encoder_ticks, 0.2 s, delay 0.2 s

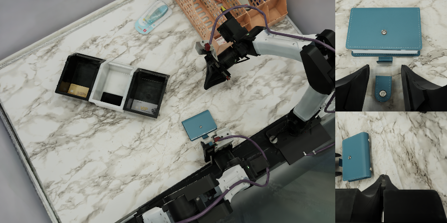R joints 11 102 56 -29 -63 -41, 281 -110 74, -2 90 -43, 85 -21 -48, 0. L joints -95 112 58 -36 -66 -89, 116 -19 24, 91 -8 -41, -10 -99 -2, 45. Camera 49 195 1062, 22 -14 -97, -53 -85 0
2172,3203,2686,1715,1333,1579,0,967,3323,2705,1640,1302,1036,45

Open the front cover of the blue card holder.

2172,3203,2686,1716,1331,1579,0,980,3323,2700,1666,1303,1058,46
